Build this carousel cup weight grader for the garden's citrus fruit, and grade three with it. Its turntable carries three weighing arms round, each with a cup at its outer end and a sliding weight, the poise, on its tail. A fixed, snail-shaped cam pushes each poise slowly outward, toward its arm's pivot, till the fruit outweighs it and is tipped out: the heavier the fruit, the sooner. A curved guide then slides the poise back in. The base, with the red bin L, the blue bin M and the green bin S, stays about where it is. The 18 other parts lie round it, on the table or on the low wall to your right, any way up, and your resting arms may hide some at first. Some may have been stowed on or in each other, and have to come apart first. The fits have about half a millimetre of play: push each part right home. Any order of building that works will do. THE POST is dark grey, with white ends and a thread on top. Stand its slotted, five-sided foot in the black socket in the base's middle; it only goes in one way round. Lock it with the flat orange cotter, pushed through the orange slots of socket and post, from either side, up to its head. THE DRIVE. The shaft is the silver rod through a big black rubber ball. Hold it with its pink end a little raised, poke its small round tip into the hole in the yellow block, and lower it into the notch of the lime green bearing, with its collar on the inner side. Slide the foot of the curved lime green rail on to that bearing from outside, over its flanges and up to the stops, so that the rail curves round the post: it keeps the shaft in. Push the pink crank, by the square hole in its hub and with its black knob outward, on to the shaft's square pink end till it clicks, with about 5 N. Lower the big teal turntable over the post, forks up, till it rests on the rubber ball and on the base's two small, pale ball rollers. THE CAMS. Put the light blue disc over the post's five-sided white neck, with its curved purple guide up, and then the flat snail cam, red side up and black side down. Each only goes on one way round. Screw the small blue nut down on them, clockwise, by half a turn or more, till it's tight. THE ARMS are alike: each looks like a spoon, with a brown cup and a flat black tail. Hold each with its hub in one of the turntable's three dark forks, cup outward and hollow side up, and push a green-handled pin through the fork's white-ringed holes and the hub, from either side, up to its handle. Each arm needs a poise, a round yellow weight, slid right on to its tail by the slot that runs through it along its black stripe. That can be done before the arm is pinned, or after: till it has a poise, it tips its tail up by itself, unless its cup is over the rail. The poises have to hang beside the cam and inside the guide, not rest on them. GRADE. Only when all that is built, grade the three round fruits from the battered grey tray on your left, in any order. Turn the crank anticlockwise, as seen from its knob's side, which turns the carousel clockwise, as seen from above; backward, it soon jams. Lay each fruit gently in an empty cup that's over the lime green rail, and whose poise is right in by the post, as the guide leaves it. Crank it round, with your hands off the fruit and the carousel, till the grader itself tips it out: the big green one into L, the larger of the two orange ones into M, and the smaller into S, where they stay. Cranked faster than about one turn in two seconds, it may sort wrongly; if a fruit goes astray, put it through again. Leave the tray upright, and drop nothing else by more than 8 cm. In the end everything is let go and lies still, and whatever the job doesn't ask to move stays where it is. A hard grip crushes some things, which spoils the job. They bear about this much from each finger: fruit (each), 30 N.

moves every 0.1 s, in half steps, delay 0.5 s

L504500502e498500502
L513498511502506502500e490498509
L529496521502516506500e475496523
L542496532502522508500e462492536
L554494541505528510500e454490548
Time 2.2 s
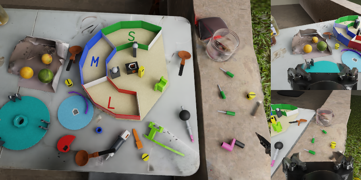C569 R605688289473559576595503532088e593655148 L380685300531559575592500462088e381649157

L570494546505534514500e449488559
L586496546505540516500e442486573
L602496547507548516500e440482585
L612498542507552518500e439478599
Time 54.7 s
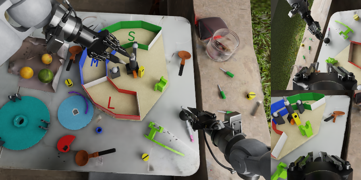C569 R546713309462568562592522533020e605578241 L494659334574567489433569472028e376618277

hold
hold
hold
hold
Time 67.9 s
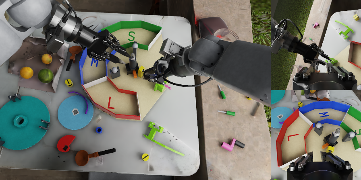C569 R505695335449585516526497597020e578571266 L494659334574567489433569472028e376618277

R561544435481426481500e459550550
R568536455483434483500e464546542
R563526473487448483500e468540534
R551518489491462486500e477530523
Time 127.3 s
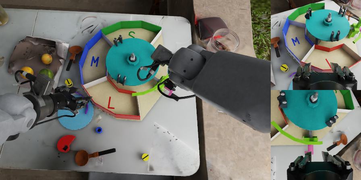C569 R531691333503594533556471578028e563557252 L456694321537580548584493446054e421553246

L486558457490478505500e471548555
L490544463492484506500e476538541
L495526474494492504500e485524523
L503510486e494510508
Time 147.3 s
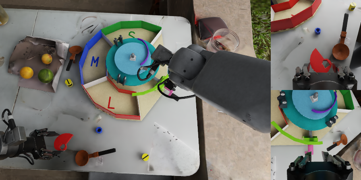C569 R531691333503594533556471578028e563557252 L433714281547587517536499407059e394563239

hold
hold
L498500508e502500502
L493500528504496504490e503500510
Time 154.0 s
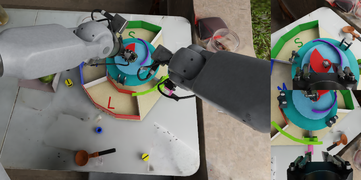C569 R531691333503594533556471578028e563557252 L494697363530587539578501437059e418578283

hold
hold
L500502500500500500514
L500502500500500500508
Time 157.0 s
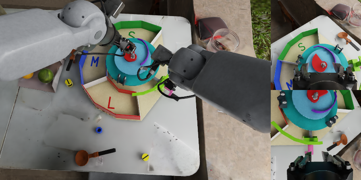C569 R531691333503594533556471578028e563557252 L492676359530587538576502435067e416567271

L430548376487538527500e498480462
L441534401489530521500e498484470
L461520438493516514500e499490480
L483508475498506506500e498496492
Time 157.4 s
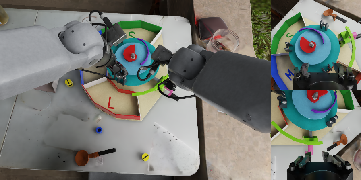C569 R531691333503594533556471578028e563557252 L486685339523593528553512416067e416563265

L494502494
hold
hold
hold
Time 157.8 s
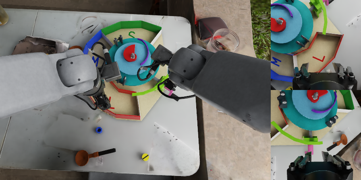C569 R531691333503594533556471578028e563557252 L474693317512598516529512405067e416559258

L487536479496508506500e511506521
L463610430487528517500e539522560
L446664373477544525500e561538593
L455636370475538519500e554540581
L478562429486518507500e524520537
L493514484
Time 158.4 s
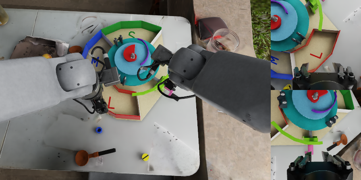C569 R531691333503594533556471578028e563557252 L472695314510598515525512404067e417559259

hold
hold
hold
L500512500498500500469
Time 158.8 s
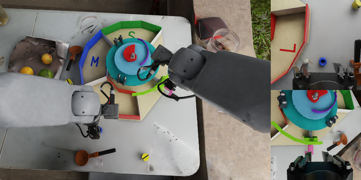C569 R531691333503594533556471578028e563557252 L464719295500600502501502400067e425565271

L500520502496500500469
L500516502498498500479
L500512502500498500495e483516515
L500514498e483516515
L504512496
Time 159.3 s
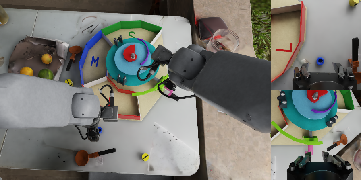C569 R531691333503594533556471578028e563557252 L464720294500600501500501400062e426565272

L504510498
L504510500
L502510500
L502510500
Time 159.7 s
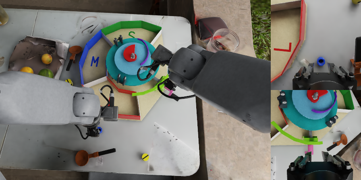C569 R531691333503594533556471578028e563557252 L463723295499600500500500400037e425568275

L502506500
Le492506504
Le490504501
hold
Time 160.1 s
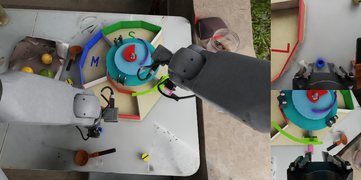C569 R531691333503594533556471578028e563557252 L464725294500600500501500400037e424570277

hold
hold
L502500502500502498464
L500500502500500498464
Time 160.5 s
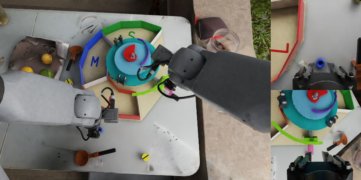C569 R531691333503594533556471578028e563557252 L464727294499600500501500400037e424571278

L498500500500500500476
L498500500500500500478
L498500500500500500478
L498500500500500500478
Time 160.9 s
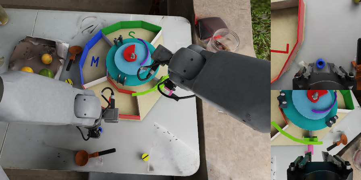C569 R531691333503594533556471578028e563557252 L464726294500600500500500400030e424571279

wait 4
L500468500
L500434500
L504416506
L504414506
L504416506e504448416
L504416506e512450413
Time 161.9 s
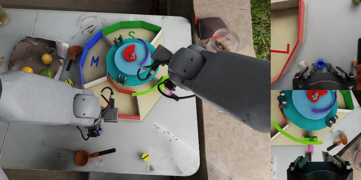C569 R531691333503594533556471578028e563557252 L464726294500600500500500400023e423570277

L498450508
L499484510
hold
hold
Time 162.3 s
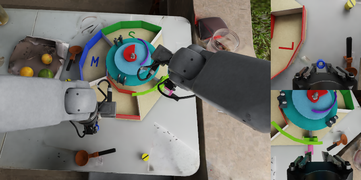C569 R531691333503594533556471578028e563557252 L463712293500600499500499400023e419563266

hold
R494498508500500502500e506502502
R483494529501496514500e529514512
R473490559505494528500e565532521
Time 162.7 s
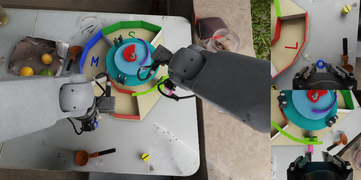C569 R531691333503594533556471578028e564557252 L464702294501600500500500400023e421556255

R480484585508496538500e593552529
R497482602510496545500e613572530
R534486612512496545500e625592524
R583500608512500543500e630610513
R634522591510506537500e626622494
R679550561507508528500e617626476
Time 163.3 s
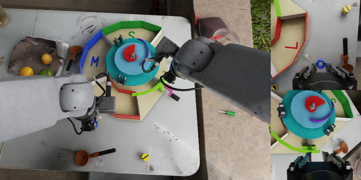C569 R527690338492594534557476579028e569560254 L464702294500600500500500400023e421556255

R707578524505510520500e602624459
R721600487501512512500e587616446
R711610451496512506500e569602439
R684602433494512502500e549580440
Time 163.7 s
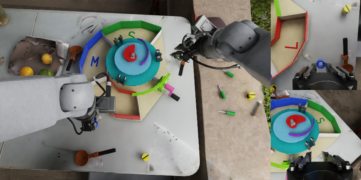C569 R536688361459582541559490580028e597581258 L464702294500600500500500400023e421556255

R640580433494508500500e532558452
R585550452494506498500e518534469
R533518484e507514488
hold
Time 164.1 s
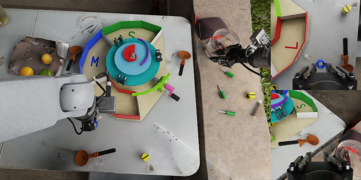C569 R572702364451575544563495578028e616603251 L464702294500600500500500400023e421556255

hold
hold
hold
L505496512e504502504
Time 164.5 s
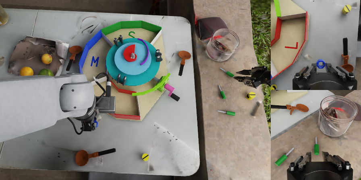C569 R602719351454577544568499574028e624616241 L464702294500600500500500400023e421556255

L520486543500506500490e511506519
L540472584502512502490e520514537
L556460615504514502490e525522551
L566454627504514500490e529526558
L568450628504512500490e531530558
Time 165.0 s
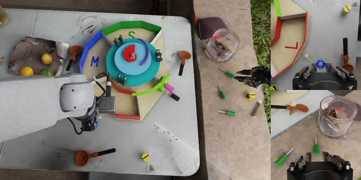C569 R602719351454577544568499574028e624616241 L464701295500600500500500400023e421557256

L562452613504510500490e529530554
L554460589504506498490e522526543
L533474554e515518527
L515490523e505508512
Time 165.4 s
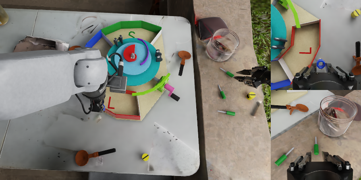C569 R602719351454577544568499574028e624616241 L471696311498600500492500400023e425560263

L504498504
hold
hold
hold
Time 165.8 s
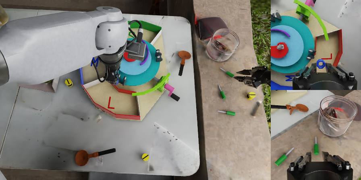C569 R602719351454577544568499574028e624616241 L482687331498600502486502401023e430565272

L506498508e504506508
L518498531500502502490e509520526
L535498560e515542551
L550500581e519560567
L553504591498498496490e520574573
L550510589498492494490e520580571
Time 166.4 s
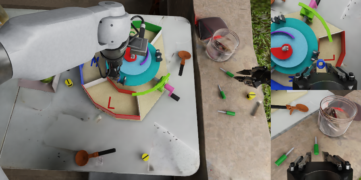C569 R602719351454577544568499574028e624616240 L483687333498600502486502401023e431566274

L540512580498488494490e519578561
L529514560496490494490e516568547
L518510537496492496490e511544529
L507504516e505520512
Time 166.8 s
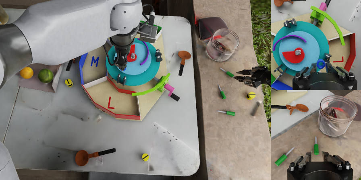C569 R602719351454577544568499574028e624616240 L490686345497600502485501401023e434575284

L504500504
hold
hold
hold
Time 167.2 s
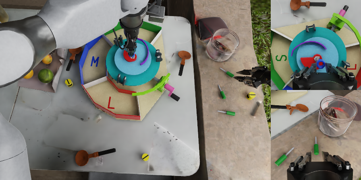C569 R602719351454577544568499574028e624616240 L496689358499600500491500400023e437588294

L502500500
L502502500504500498490
hold
Le502492496
L500500502e508492496
L496508506
L498512502
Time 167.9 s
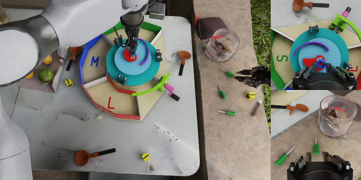C569 R602719351454577544568499574028e624616240 L497689360500600499492499400023e438590296

L500514498
L500514498
L500514498e510496499
L500514500e512496499
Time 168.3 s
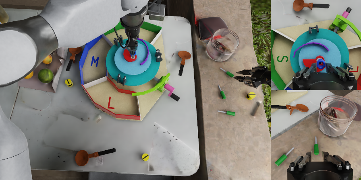C569 R602719351454577544568499574028e624616240 L497689360501600501492501400023e437589295

L496512502
L498512500
L500500500
hold
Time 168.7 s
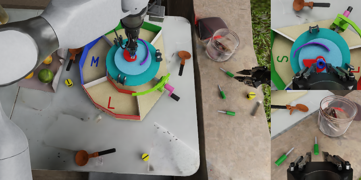C569 R602719351454577544568499574028e624616240 L497691360501600501492501400023e438590295

hold
hold
hold
hold
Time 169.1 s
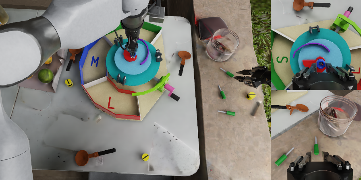C569 R602719351454577544568499574028e624616240 L497692360501600501492501400023e439589295

hold
hold
hold
L498498502
L496496504502498502490
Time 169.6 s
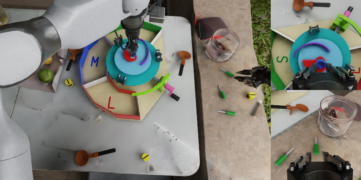C569 R602719351454577544568499574028e624616240 L497692360501600501492501400023e439589295

L496498502
hold
L502504500
L502506502
L500510500
L500510500
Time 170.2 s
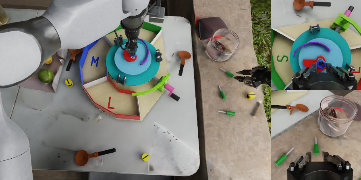C569 R602719351454577544568499574028e624616240 L497692360500600502493502400023e439589295

L500512498
L500512500
L500508500e510498499
Le510496499
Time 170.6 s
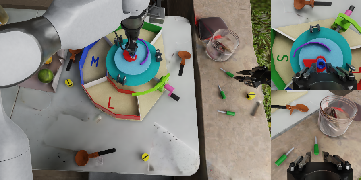C569 R602719351454577544568499574028e624616240 L497692360500600502493502400023e439589295

hold
hold
hold
L500500502500530502490
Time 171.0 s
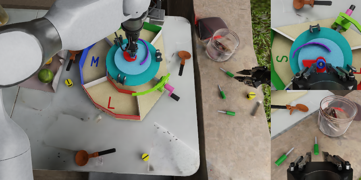C569 R602719351454577544568499574028e624616240 L497694360500600502493502400023e439589295

L500500502500562502490
L498500500500570502490
L498500500500568502490e482514509
L498500500500568502490e475520511
L502504498498568498490
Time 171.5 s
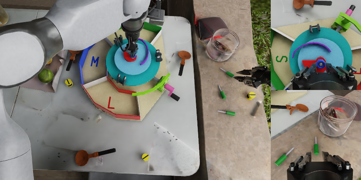C569 R602719351454577544568499574028e624616240 L497694360500600502488502401023e440589295

L502502500498570500490
L500502500498570500490
L500502500498568500490
L500500500500568500490e477524511
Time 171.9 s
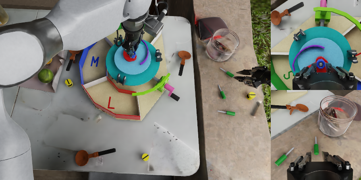C569 R602719351454577544568499574028e624616240 L497694360498600502441501419023e439590295

L500500500500568502490e473532515
L502500498498570500490
L502500500498538500490
L502500500498506498490
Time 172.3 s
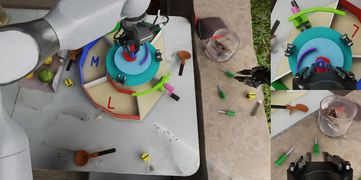C569 R602719351454577544568499574028e624616240 L497695360499600502408500461023e436592297

hold
hold
hold
hold
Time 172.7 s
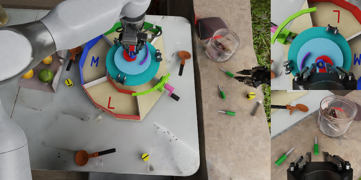C569 R602719351454577544568499574028e624616240 L496695360499600502400499509023e433597299

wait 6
L500500498498500500514
L500498498498500498512
L502498500498454498510
L500498500498410500500e502500500
L494500500500398502500e504498500
L500500496500400500500
L496500496498400502500
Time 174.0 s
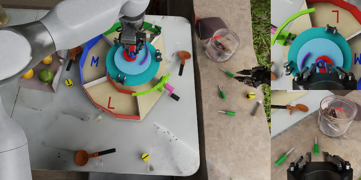C569 R602719351454577544568499574028e624616240 L496695360499600501400499510023e432598299

L498498496498398500500
L498498496498398500500
L498498496498398500500
L500500496498444500500
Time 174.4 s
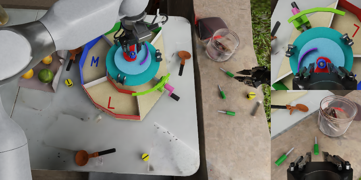C569 R602719351454577544568499574028e624616240 L497695360501600501414501449034e432598299

L504500494498490500500e506496498
L506500494e506494498
L504500496
L504500496
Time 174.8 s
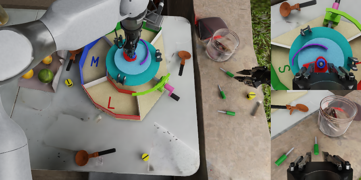C569 R602719351454577544568499574028e624616240 L496695360500600501466501406034e433597299

L504500494
L504500494
L502500496
hold
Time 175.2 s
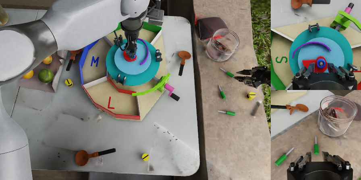C569 R602719351454577544568499574028e624616240 L496695360499600501490501401034e434596299

hold
L502500498500500498467
L500500498500500500467
L498500500500500500478
L498500502500500500478
L498500502500500500478
hold
